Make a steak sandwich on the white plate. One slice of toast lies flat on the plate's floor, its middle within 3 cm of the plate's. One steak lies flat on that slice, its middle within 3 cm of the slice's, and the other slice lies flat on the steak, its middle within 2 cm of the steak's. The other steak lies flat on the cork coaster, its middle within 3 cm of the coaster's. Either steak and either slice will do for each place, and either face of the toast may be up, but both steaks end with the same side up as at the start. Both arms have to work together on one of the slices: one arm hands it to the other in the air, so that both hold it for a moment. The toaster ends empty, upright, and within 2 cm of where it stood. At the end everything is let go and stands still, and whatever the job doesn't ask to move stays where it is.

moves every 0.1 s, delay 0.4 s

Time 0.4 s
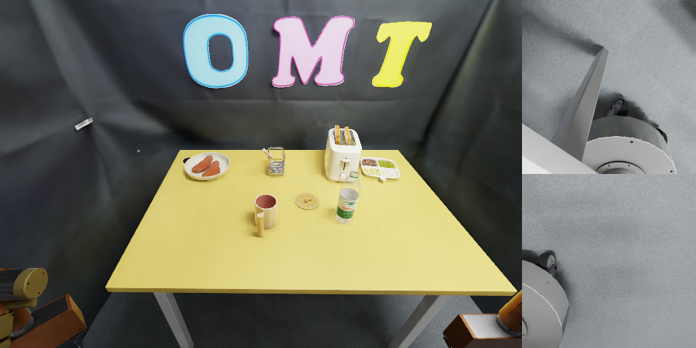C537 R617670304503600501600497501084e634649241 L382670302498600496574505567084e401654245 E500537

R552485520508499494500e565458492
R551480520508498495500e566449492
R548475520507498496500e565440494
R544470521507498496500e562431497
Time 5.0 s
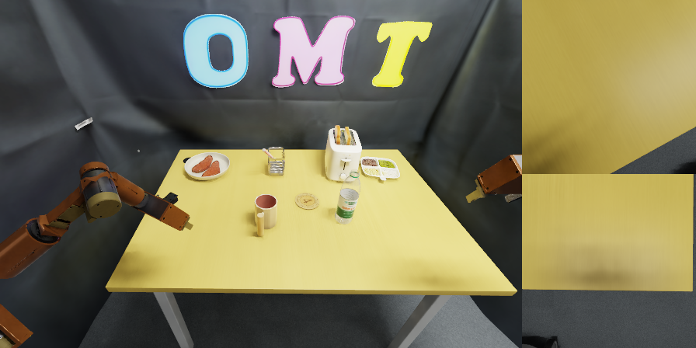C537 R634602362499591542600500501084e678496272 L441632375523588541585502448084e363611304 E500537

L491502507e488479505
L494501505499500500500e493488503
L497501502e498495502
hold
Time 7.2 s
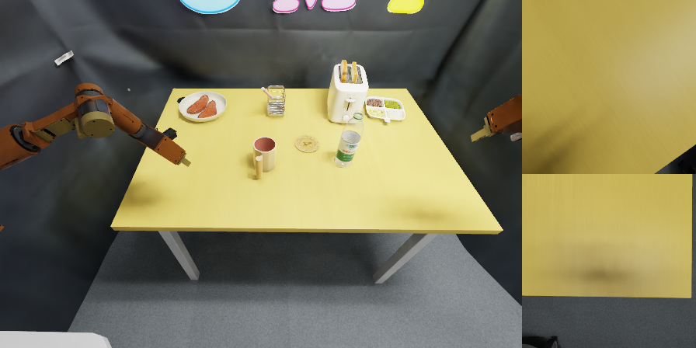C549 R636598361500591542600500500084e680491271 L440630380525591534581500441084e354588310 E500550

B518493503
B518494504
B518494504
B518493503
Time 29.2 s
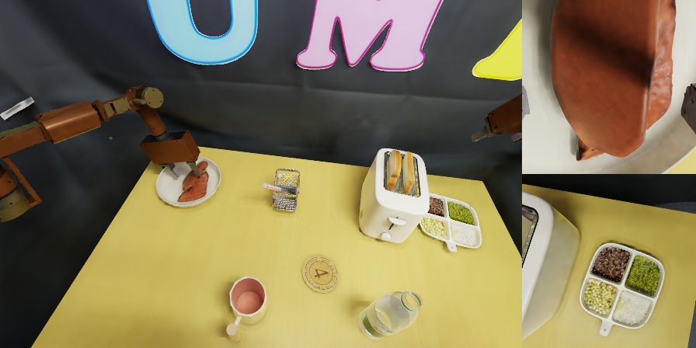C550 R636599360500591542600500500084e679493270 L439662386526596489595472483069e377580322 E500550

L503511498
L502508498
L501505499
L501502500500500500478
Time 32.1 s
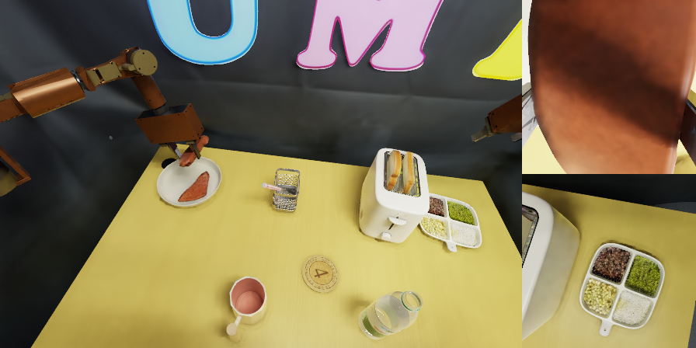C550 R636599360500591542600500500084e679493270 L447636382526596490594472483054e374570324 E500550

L563468451498493463490e473559466
L549445453498490460504e469559458
L526426460498487460500e468555452
L503416469498486462500e469549449
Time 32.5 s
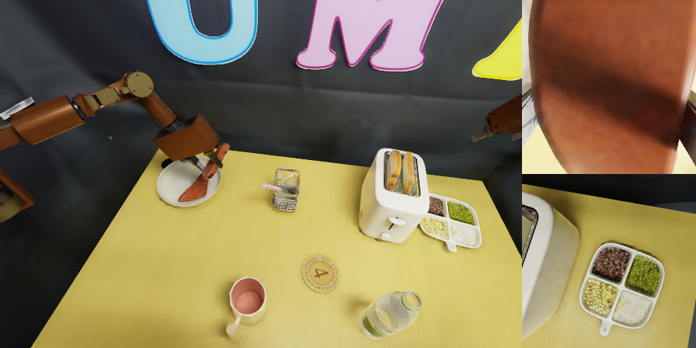C550 R636599360500591542600500500084e679493270 L468636370554584491582445483054e368583318 E500550

L484416475498487465500e472540450
L473424481498488470500e476531455
L471442486499490478500e482521464
L480466491500494488490e489512478
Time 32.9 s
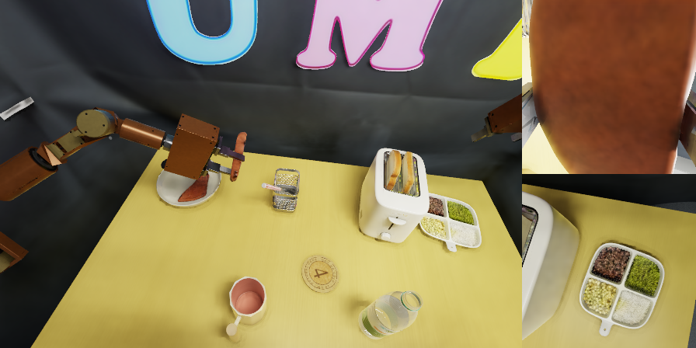C550 R635599360500591542600500500084e679493270 L486604351594533504533406496054e355608299 E500550

L492488497500498496490e496504492
L498498499500500499504
hold
hold
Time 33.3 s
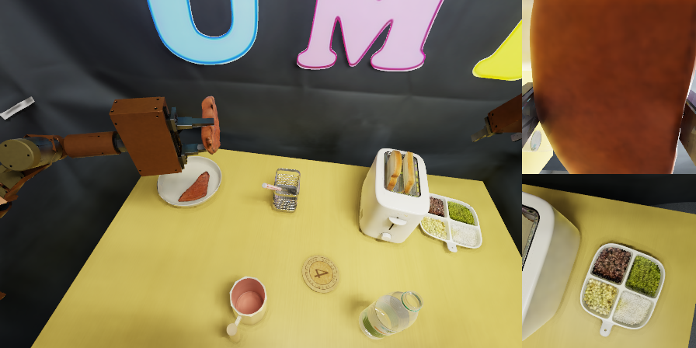C550 R635599360500591542600500500084e679493270 L476581345599502516502400500054e348618285 E500550

L500500500500500500490
hold
R498500500e499500502 L500500500500500500504
R491500502499498500500e497500506
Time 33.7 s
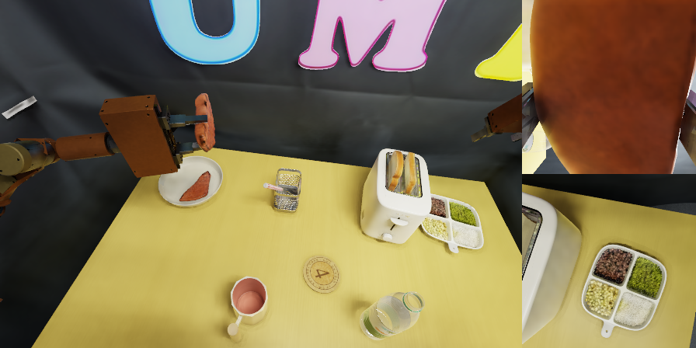C549 R634599361500591542600500500084e677492270 L473578345599500517500400500054e345618284 E500550

R480499506499496501500e493500511 L500500500500500500490
R470500508499495502500e490501517
R459500508498493503500e487502522 L500500500500500500504
R449501509497492504500e484504527
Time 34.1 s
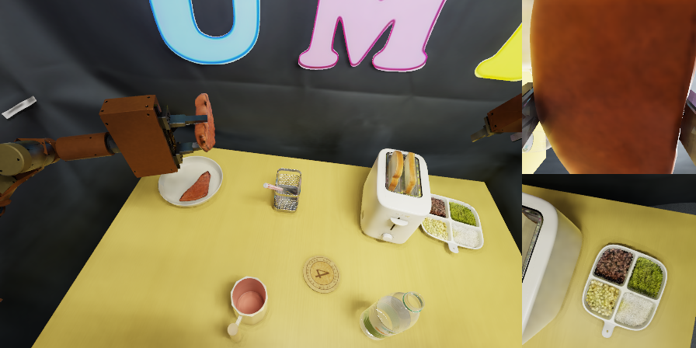C549 R633599361499591542600501500084e676492271 L474578345599500517500400500054e345618284 E500550

R440503509496491505500e480507532 L500500500500500500490
R431506506495489507500e478511536
R423507503495488508500e476515538 L500500500500500500504
R416509498494488509500e474520540
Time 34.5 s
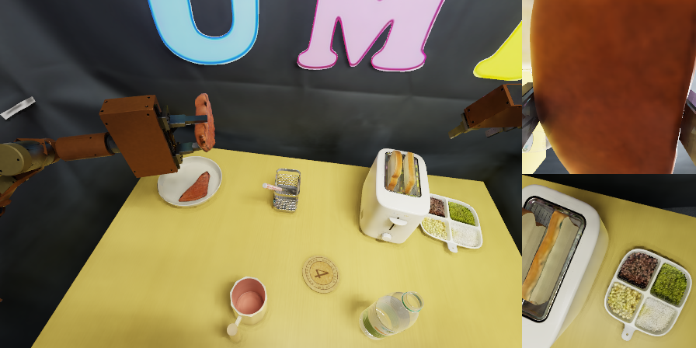C550 R620599364492591540599504509084e674493278 L475579344599500517500400500054e347619283 E500550

R410509493493487511500e472526542 L500500500500500500490
R406509489492487513500e471532542
R404508484490487515500e470538541 L500500500500500500504
R404505478489488517500e469543538
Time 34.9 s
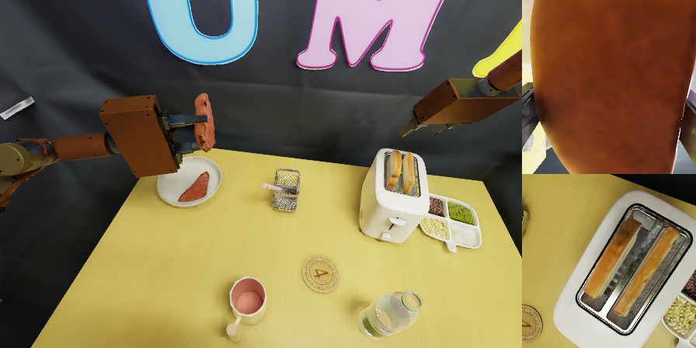C550 R584600366474592530595518527084e663500295 L475579344599500517500400500054e347619283 E500550

R407501475489489518500e470548535 L500500500500500500490
R411497474488490519500e470554531
R417492475487492520500e471558526 L500500500500500500504
R425488476487494521500e473560521
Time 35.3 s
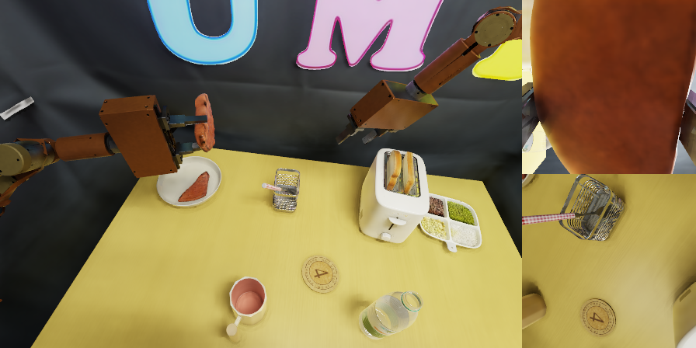C550 R544602359450586511582542540084e650515312 L475579344598500517500400500054e347619283 E500550

R434484480487495522500e475561515 L500500500500500500490
R443481486486497522500e476562510
R453478493486499521500e478561505 L500500500500500500504
R463478499487501520500e480559500
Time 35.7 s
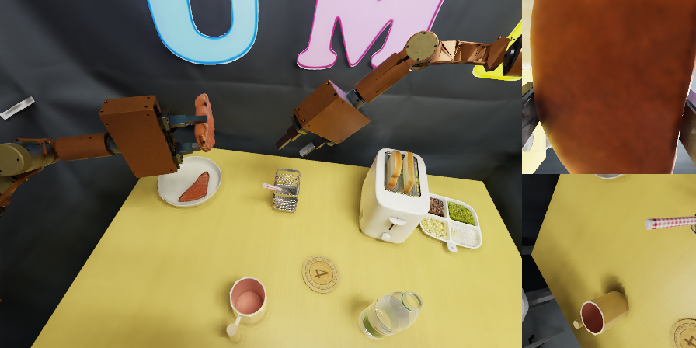C550 R509598349427568489559570539084e638538323 L475579344598500517500400500054e347619283 E500550

R472480504488502519500e483555496 L500499500500500500490
R481482509488503518500e485550493
R488485513489504516500e488545491 L500500500500500500504
R494489514491504514500e489540490
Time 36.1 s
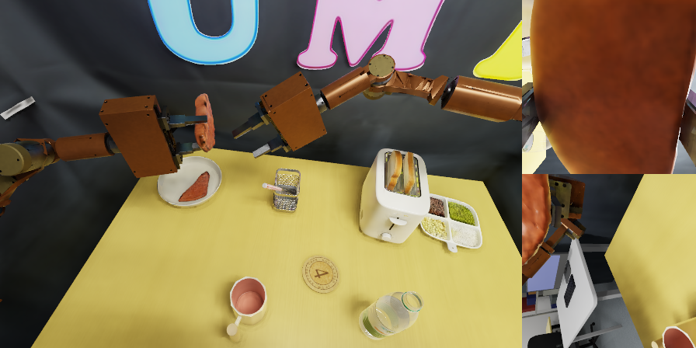C550 R488588345410538477533591524084e629562326 L475579344599500517500400500054e347619283 E500550

R498491515492504512500e491533490 L500500500500500500490
R500494513493503510500e493526491
R501497510496503507500e496518493 L500499500500500500504
R501499506498502503500e498510496
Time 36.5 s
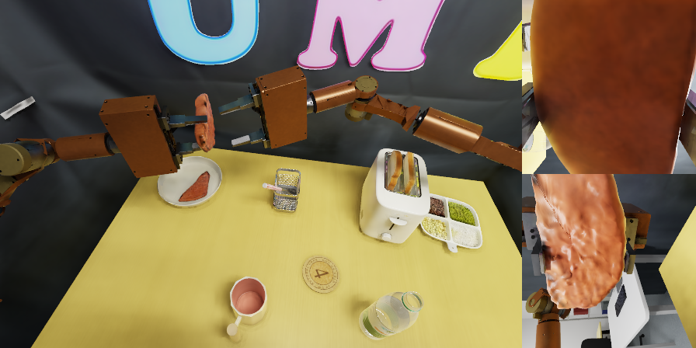C550 R482581350404515478513599510084e624580323 L475579344599500517500400500054e347619283 E500550

R501499502e499504498 L500500500500500500490
hold
L500500500500500500504
hold
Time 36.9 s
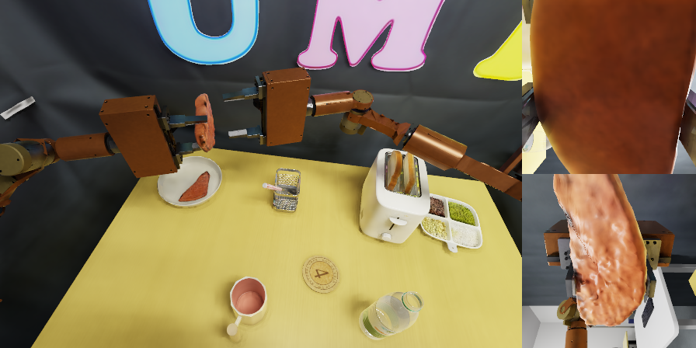C550 R482579354402501481501600502084e622590320 L475579344599500517500400500054e347619283 E500550

L500500500500500500490
R487501494502500501500e491503500
R465502484506500501500e476506501 L500500500500500500504
R460501480507500501500e473505501
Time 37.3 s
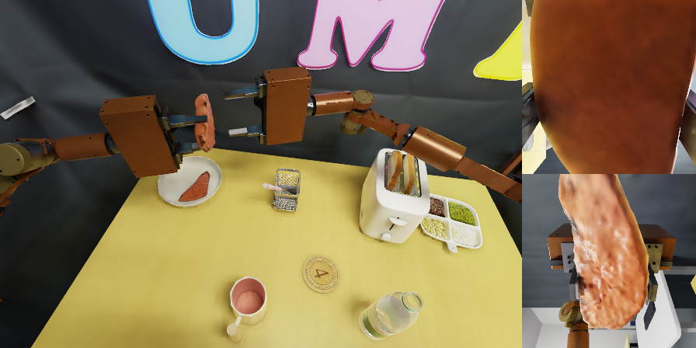C550 R483578355402500482500600501084e621591320 L475579344599500517500400500054e347619283 E500550

R479500488503500501500e486502501 L500499500500500500490
R495499497
L499500500500500500504
hold
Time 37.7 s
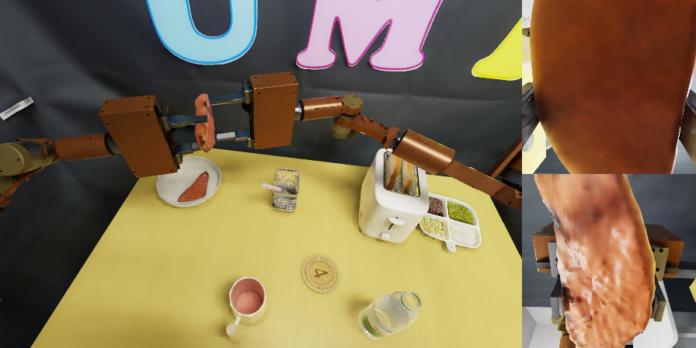C550 R472579349402500482499600507084e616592320 L475579344599500517500400500054e347619282 E500550

L500499500500500500490
hold
R500500500500500500460 L500500500500500500504
R500500500500500500460
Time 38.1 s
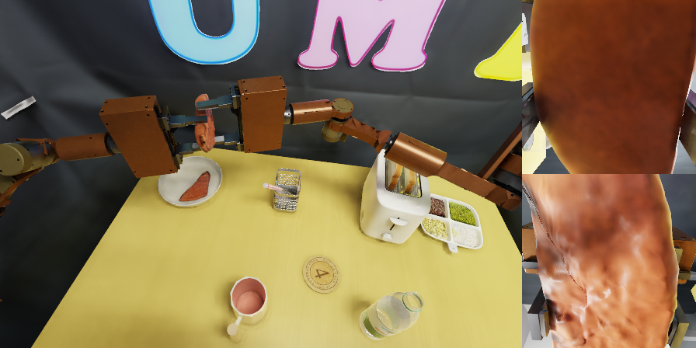C550 R471579349402500482499600508084e614592320 L475579344599500517500400501054e347619283 E500550

R500500500501500500479
R500500500500500500485
R500500500500500500485
R500500500500500500485
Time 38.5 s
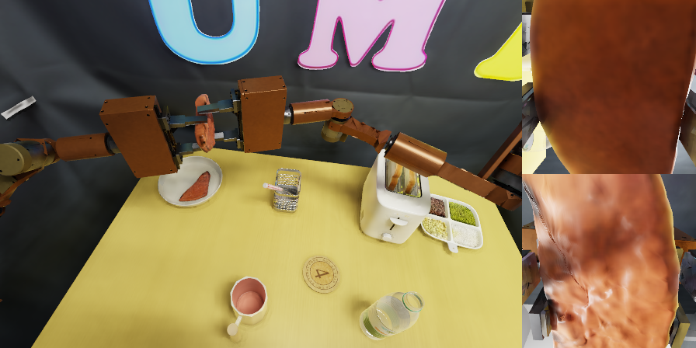C550 R471579349402500482498600508062e614592320 L475580344599500517500400501054e347619283 E500550

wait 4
L500500500500500500514
L500500500500500500505
hold
hold
hold
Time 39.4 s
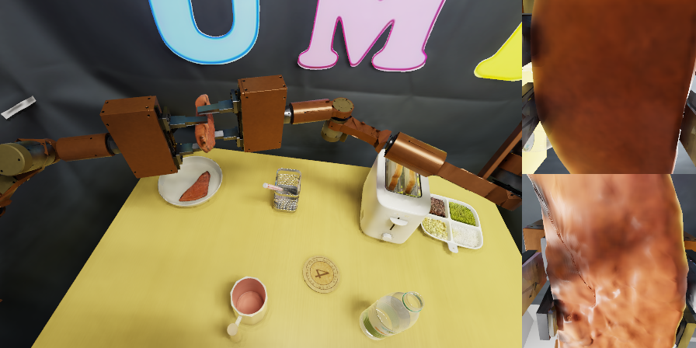C550 R471578349402499482498600508059e613592320 L475580344599501517500400501062e347619283 E500550

hold
hold
hold
hold
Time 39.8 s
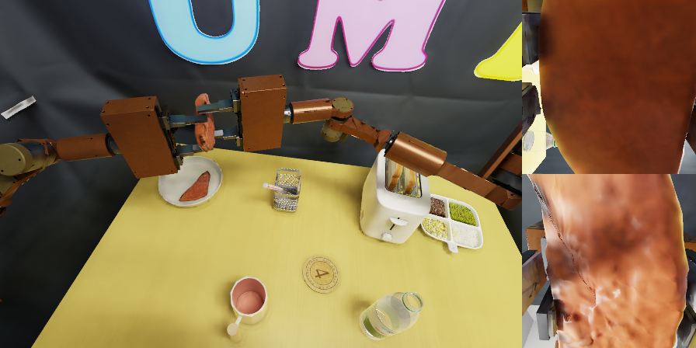C550 R471578349402500482498600508059e613592320 L475580344599500517500400502059e347619283 E500550

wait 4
L500499500501500500488
L500499500501500500488
L500500500500500500493
L500500500500500500494
L500500500500500500494
L500500500500500500504
hold
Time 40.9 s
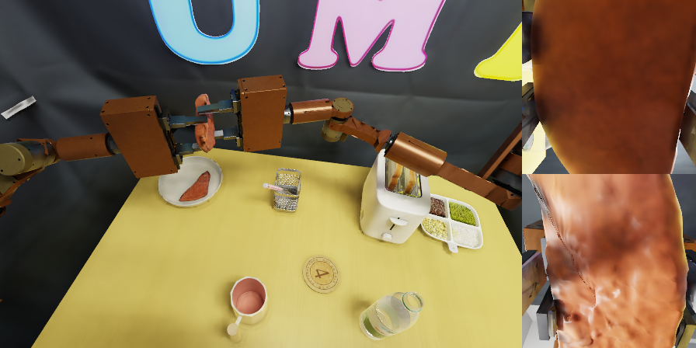C550 R470579349402500482498600509059e613592320 L475580344599500517500400501054e347619283 E500550

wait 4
R500499500500500500514
R500499500500500500511
hold
L500499500500500500490
hold
